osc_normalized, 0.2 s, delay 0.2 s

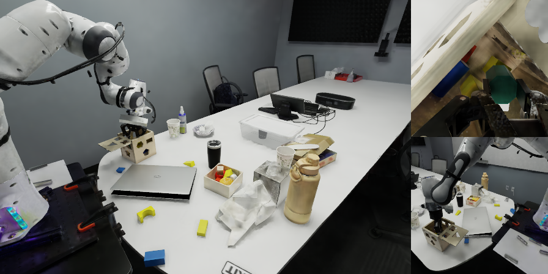R 482 434 94, -20 13 -97, -81 53 24, 36. Camera 128 -653 639, 56 70 -44, 77 -63 -1

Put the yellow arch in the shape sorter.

[-0.001, 0.000, -0.002, 0.000, 0.000, 0.000, -0.17]
